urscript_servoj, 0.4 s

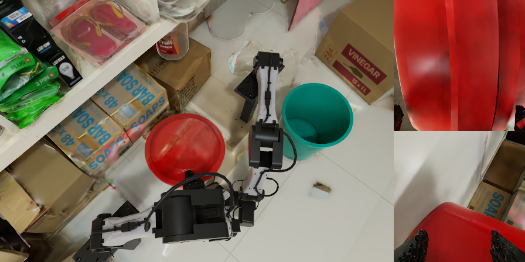R joints 125 185 110 -9 67 -24, -108 62 63, 74 55 -38, 11 47 88, 55. L joints -133 138 58 -41 -67 -32, -54 85 270, 80 -49 -34, -28 20 -94, 89. Camera -217 237 1163, 27 -31 -91, -75 -66 0
servoj([2.1789, 3.2368, 1.9275, -0.1641, 1.1695, -0.4238]) # right
rq_move(107) # right
servoj([-2.3298, 2.4060, 1.0081, -0.7164, -1.1768, -0.5617]) # left
rq_move(14) # left

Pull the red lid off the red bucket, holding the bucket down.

rq_move(109) # right
servoj([-2.2866, 2.2942, 0.9425, -0.6095, -1.1993, -0.4133]) # left
rq_move(12) # left
